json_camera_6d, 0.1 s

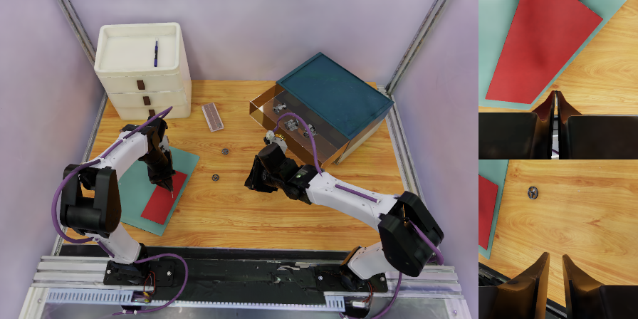R 35 70 942, -45 -8 89, 87 15 46, 17. L -220 85 990, 14 47 87, 96 -26 -1, 0. Camera 957, -1 -51 -86
{"right": {"position": [0.035, 0.070, 0.942], "rotation": [0.170, -0.986, -0.005, 0.875, 0.148, 0.461], "gripper": 0.017}, "left": {"position": [-0.220, 0.085, 0.990], "rotation": [-0.227, -0.840, 0.493, 0.964, -0.265, -0.008], "gripper": 0.000}}

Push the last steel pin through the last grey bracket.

{"right": {"position": [0.021, 0.078, 0.936], "rotation": [0.136, -0.990, -0.031, 0.826, 0.097, 0.555], "gripper": 0.017}, "left": {"position": [-0.173, 0.061, 0.977], "rotation": [-0.259, -0.845, 0.467, 0.906, -0.380, -0.186], "gripper": 0.000}}
